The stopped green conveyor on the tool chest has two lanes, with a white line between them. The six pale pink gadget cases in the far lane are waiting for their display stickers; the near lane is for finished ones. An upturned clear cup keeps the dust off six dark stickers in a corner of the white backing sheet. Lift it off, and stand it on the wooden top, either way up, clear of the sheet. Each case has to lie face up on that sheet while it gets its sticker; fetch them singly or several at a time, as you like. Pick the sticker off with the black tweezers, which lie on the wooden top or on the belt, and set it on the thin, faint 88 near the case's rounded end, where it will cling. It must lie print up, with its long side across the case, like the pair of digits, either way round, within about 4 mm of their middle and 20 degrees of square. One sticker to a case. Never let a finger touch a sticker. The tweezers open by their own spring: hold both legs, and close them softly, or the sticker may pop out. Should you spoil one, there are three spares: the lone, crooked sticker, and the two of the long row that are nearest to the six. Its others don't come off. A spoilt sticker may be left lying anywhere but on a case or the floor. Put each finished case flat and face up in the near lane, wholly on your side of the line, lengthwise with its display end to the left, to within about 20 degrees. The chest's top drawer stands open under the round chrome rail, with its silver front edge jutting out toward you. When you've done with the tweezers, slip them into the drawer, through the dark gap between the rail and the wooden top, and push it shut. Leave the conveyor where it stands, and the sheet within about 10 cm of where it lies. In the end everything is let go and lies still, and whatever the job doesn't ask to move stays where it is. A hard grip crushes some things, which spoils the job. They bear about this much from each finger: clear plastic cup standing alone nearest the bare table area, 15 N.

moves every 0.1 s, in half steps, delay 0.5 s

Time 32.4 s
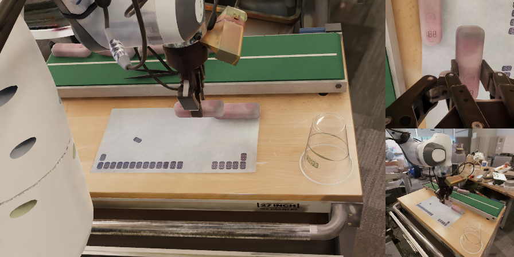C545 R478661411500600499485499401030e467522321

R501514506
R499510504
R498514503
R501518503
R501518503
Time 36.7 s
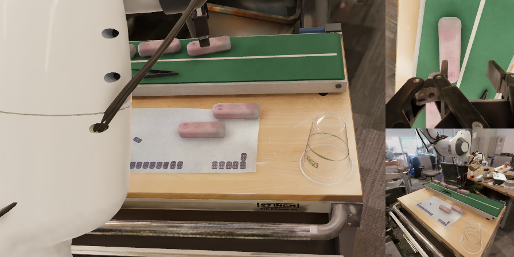C545 R484652460500600500507500400051e473544348

R501498510
R498498503
hold
hold
hold
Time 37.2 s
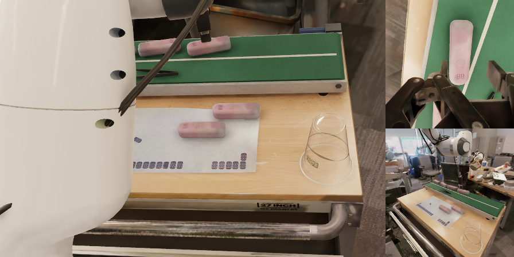C545 R484652464500600500509500400051e474547350

R501506498
R503516499500504500500
R503528499500506500493
R502536501500504500493
R500532500500502500491
R501528503
R502518501
R502512501
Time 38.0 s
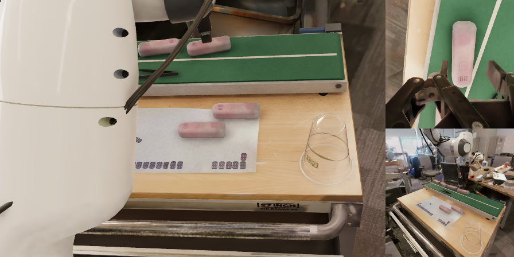C545 R484656464500600500506500400047e474549352

R502504501500500500460
R500502500500500500460
R499500502500500500462
R499500502500500500470
R499500502500500500470
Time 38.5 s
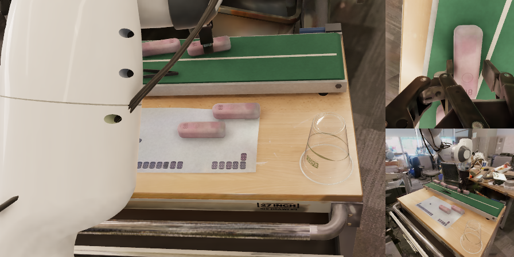C545 R484661464500600499506500400041e474551353

R500500500500500500470
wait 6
R500484500
R500468500
R499458497
R497460498
R498482499
R498496499
